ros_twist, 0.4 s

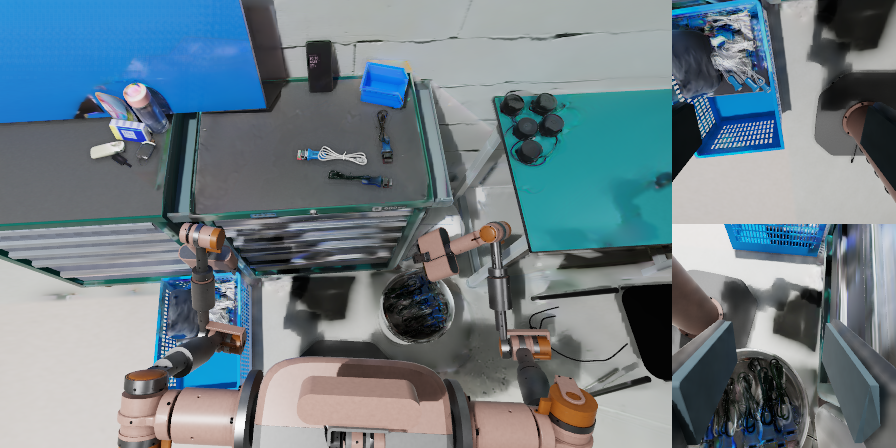R 417 -186 679, -12 62 -78, 98 22 2, 42. L 374 412 700, -6 -1 -100, 0 -100 1, 78. Camera 73 31 1863, 38 2 -93, 4 -100 0

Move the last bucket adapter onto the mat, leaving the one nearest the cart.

right_twist: {linear: {x: -0.013, y: -0.021, z: -0.108}, angular: {x: -0.03, y: 0.01, z: 0.07}}
right_gripper: {position: 0.042}
left_twist: {linear: {x: 0.000, y: 0.000, z: 0.000}, angular: {x: 0.00, y: 0.00, z: 0.00}}
left_gripper: {position: 0.078}
